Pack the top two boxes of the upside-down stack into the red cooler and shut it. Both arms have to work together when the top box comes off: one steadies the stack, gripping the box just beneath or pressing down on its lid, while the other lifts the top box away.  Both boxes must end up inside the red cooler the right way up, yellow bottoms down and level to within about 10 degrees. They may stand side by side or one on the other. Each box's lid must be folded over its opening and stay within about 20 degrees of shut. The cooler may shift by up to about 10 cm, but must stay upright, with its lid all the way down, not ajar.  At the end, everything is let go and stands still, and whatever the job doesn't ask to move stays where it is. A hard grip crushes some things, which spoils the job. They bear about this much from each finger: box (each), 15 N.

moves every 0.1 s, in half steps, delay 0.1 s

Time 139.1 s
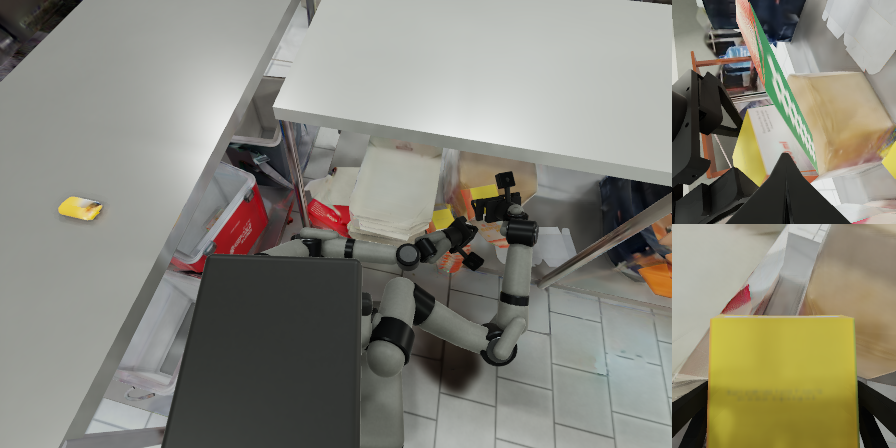C562 R614733391485565574598500519085e596729283 L605735368584535542469594484000e477725348

R496490496506496502500 L529512481494502494500
R496492496506496504500 L525508485496502496500
R496492494508494506500 L515514483494502494500
R492490492510492506500 L507520484492502492500
R494488490512492505500 L501528484490502492500
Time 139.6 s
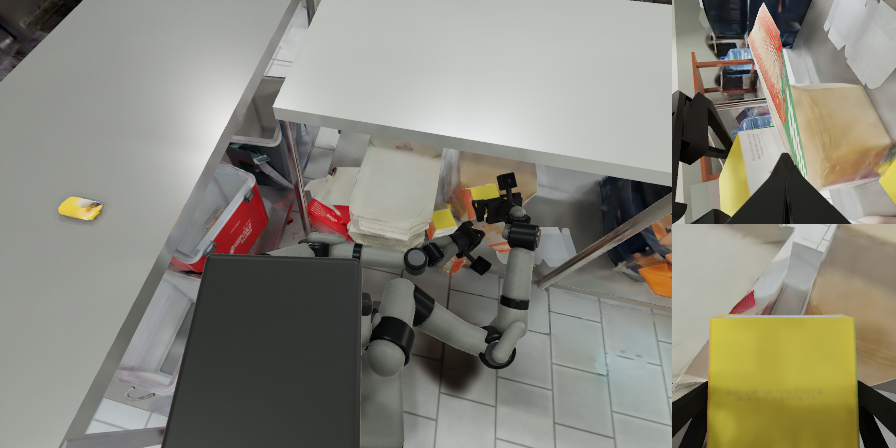C562 R614731390482562577598501522085e596730281 L610738365585534541472594481000e482727345

R494490492510494506500 L499528488490500494500
R494492492510494504500 L501524486492500494500
R492490494508494504500 L501524488492500494500
R492492494506494504500 L500518492494500494500
R494492494506494504500 L498516498494500496500
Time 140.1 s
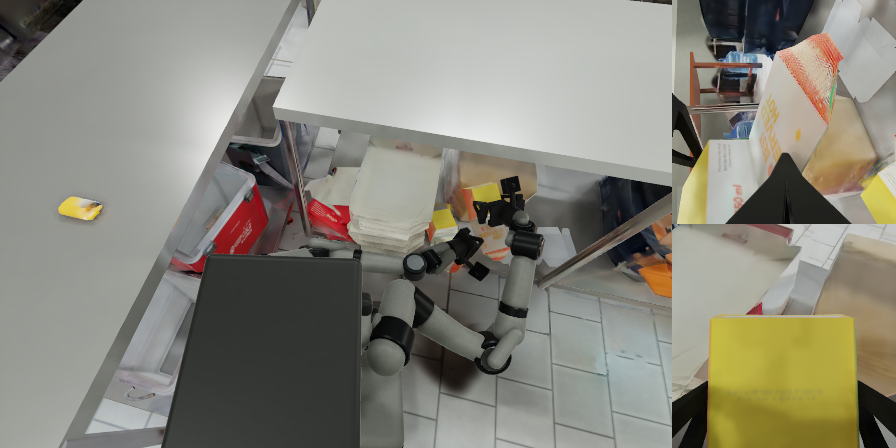C562 R613729389478555580597502525085e594733279 L610744362586532539476594476000e482731343

R494492494508494504500 L498516500494502496500
R496494494506496504500 L494518504494500496500
R494494494506496504500 L492518508494498496500
R492490496506494502500 L494514508494498496500
R492492496506494502500 L496512508494500496500
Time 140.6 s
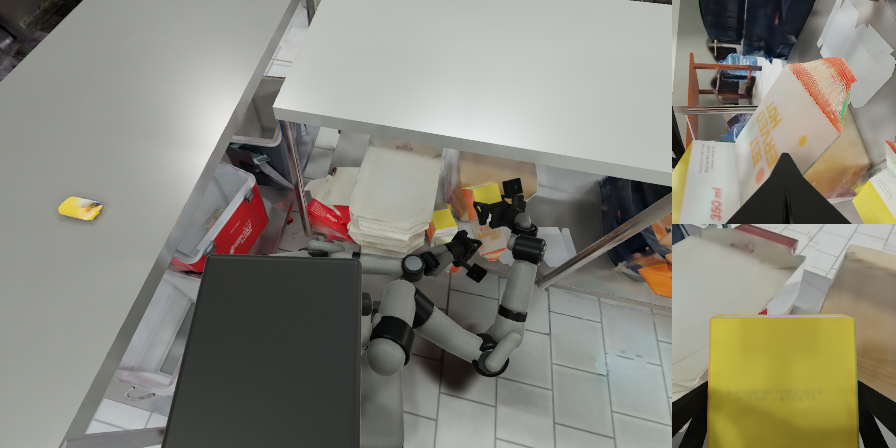C562 R613727388475551582596502528085e593735278 L610747362587531538477594474000e481733342

R494494496504496502500 L496512508494500496500
R496494496504496504500 L494512510496498496500
R492494496504496504500 L494512508496498496500
R494494496506496502500 L496510508494500496500
R496494494506496502500 L496510508494500496500
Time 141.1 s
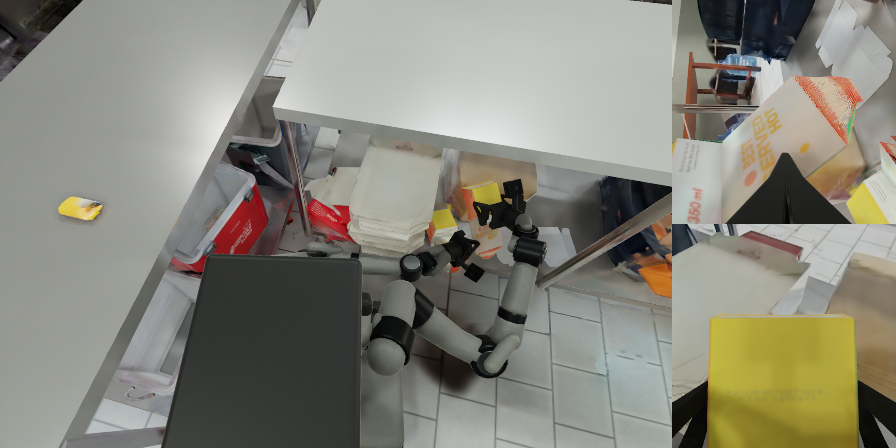C562 R612726387473548583596503529085e592736277 L609749362588531537479594472000e480735342

R494494496504494502500 L494510510494498496500
R494494496504496504500 L494512508496498496500
R494492496506496502500 L494512510496498496500
R496492496506496502500 L494512510494498496500
R496494496 L496508508494498498500
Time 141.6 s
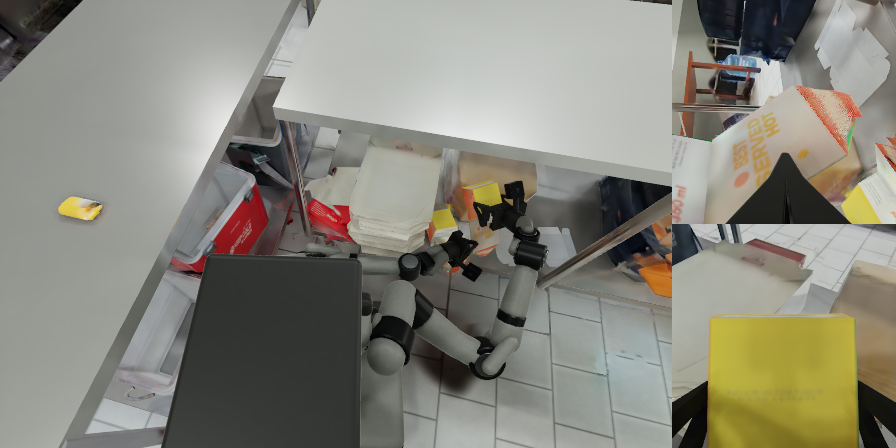C562 R612725386471545584595503531085e591737276 L608751363588530536481593470000e479736341

R496496498 L498504506
R496498498 L498502504
R496498498 L498502504
R496498498 L498500504
L498502504
hold
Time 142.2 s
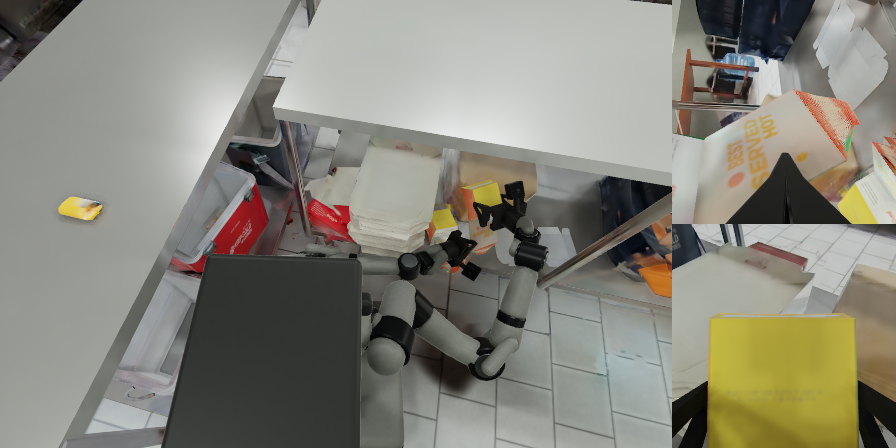C562 R611725386470544584595502532085e591737276 L608752364588530536481593469000e479737341

hold
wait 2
R498494496504498502500 L494502510498500496500
R498490494508496504500 L489506521496500494500
R498490492508496504500 L483510527494500496500
R496492492508496504500 L483510523494500496500
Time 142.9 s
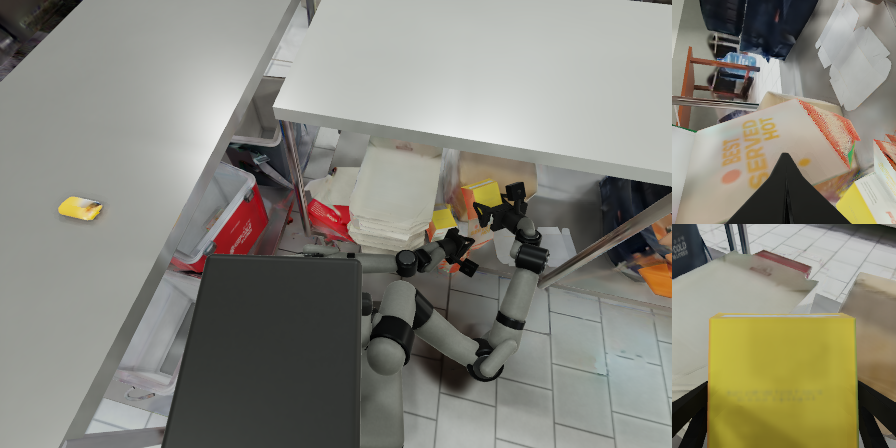C562 R610723385467541585594502535085e590738275 L607753367589529536483592466000e477738341

R496490492508496504500 L485506523494500496500
R498490494508494506500 L487502521496500494500
R498492494506496504500 L489500519496500494500
R500494494506496504500 L487496517496500496500
R500492494508496504500 L487488519496500496500
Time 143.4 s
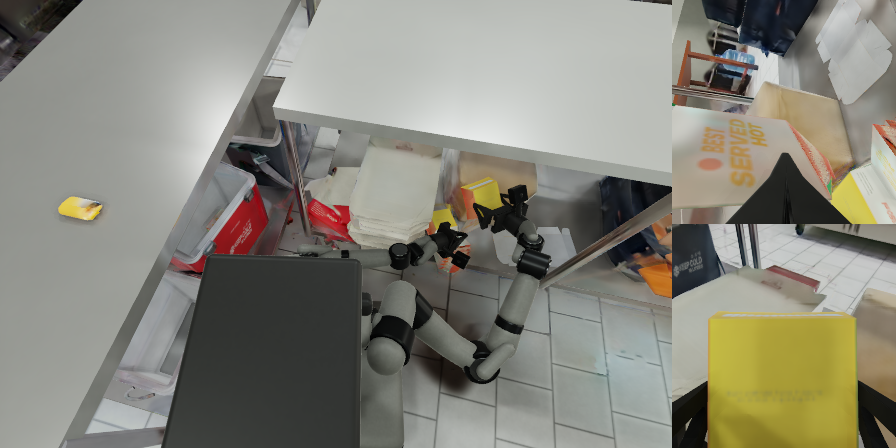C562 R609721384462534586592503539085e589740274 L603755373589528535486591461000e474739342

R500492494508496504500 L487484521496502496500
R500494494506498504500 L485486521496502496500
R500494494506498504500 L483486521496500496500
R498492494508496504500 L485486519496502496500
R498492494508496504500 L487486519496502498500
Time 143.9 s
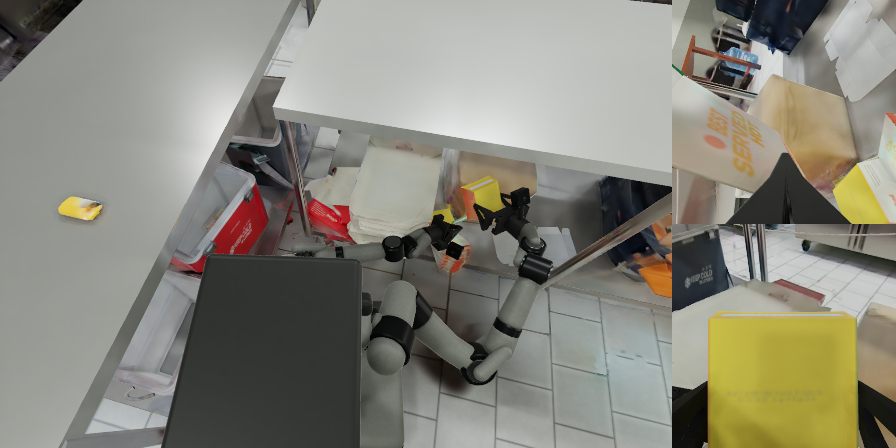C562 R608718383459527587591502542085e587742273 L599753379591525534491590457000e470740343

R500492494506498504500 L485482519496500498500
R500492494506498504500 L487478515
R500492494506496502500 L489474513498502496500
R500492494506496504500 L489474513496502496500
R500492494506498504500 L487476513
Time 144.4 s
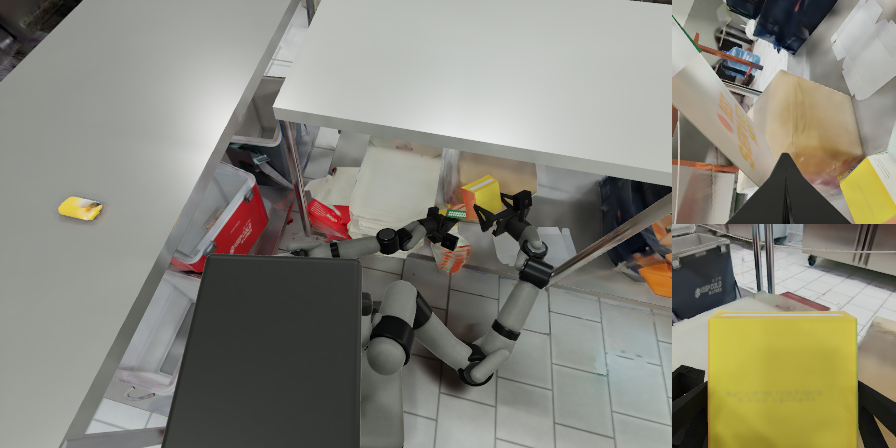C562 R607716381455521587589502546085e586744273 L595748383591524533494588453000e467740344

R500492496506498504500 L489476511496502498500
R500492496506498502500 L489476513
R500494498 L492484508
R502496498504498502500 L494482502500502500500
R500494498 L494480500498502498500
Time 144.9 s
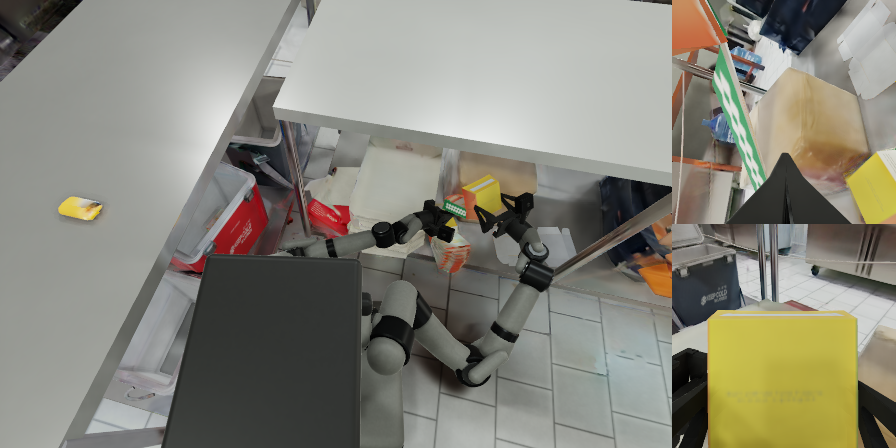C562 R607715380453517587588501547085e585745272 L593744387592523532495587451000e464739345

R500496498504498502500 L494476502
R500496498 L496480502498500498500
R500496498504498504500 L496482500
R500496498 L496482500
R502496498 L496486500498502500500
